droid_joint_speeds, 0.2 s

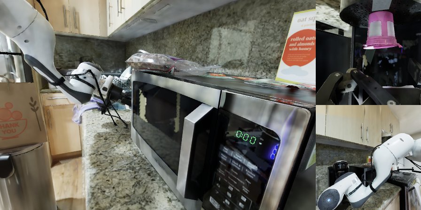R joints 25 44 -8 -83 -85 129 124, 824 120 108, 70 -61 -37, 66 75 1, 70. Camera 319 -456 321, 71 65 -27, 69 -73 6

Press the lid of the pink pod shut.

[0.00, -0.01, -0.01, -0.01, 0.00, 0.03, 0.00, 0.19]
